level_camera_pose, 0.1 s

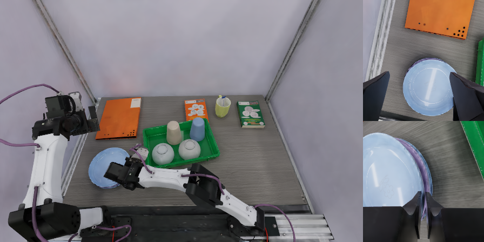R -259 813 357, -21 65 73, 88 46 -15, 5. L -410 613 453, -17 70 69, 97 0 24, 85. Camera 882, -1 78 62, 100 2 0
R435703339479565573588546485005 L398653363483570569597500524085

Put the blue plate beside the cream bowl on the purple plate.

R436704339480565573588545484000 L398653363483570569597500524087
